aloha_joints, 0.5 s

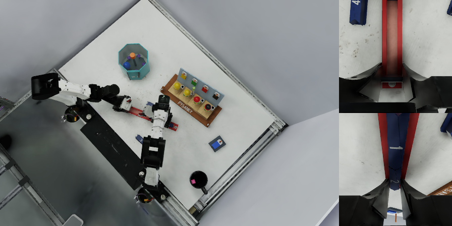R joints 37 115 79 -58 -2 -78, 293 -119 27, -6 0 -100, 90 43 -5, 20. L joints -35 74 16 14 23 20, 194 100 20, 31 -70 -64, -91 -41 0, 40. Camera 116 -321 1487, 15 16 -98, 72 -70 0
[-0.618, 1.293, 0.284, 0.245, 0.401, 0.345, 0.45, 0.645, 2.007, 1.379, -1.005, -0.029, -1.355, 0.22]

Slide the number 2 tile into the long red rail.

[-0.618, 1.293, 0.284, 0.245, 0.400, 0.343, 0.00, 0.703, 2.028, 1.425, -1.034, -0.031, -1.274, 0.00]
